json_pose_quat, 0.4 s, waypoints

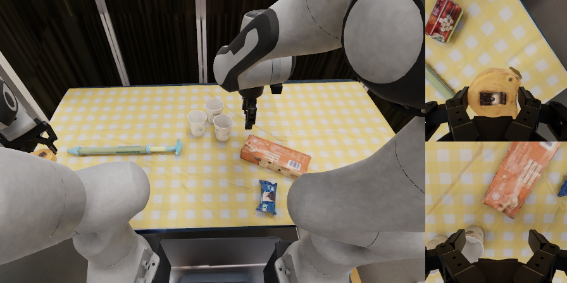R 404 -85 162, 0 0 -100, -100 -6 0, 85. L 216 511 162, 0 0 -100, -83 56 1, 64. Camera -196 -2 739, 65 3 -76, 4 -100 -1
{"right": {"position": [0.404, -0.085, 0.162], "rotation": [0.001, 0.727, -0.687, 0.001], "gripper": 0.085}, "left": {"position": [0.216, 0.511, 0.162], "rotation": [0.001, 0.470, -0.883, -0.002], "gripper": 0.064}}

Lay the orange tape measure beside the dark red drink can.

{"right": {"rotation": [0.001, 0.726, -0.687, 0.000]}, "left": {"position": [0.245, 0.461, 0.076], "rotation": [-0.001, 0.469, -0.883, -0.004], "gripper": 0.024}}
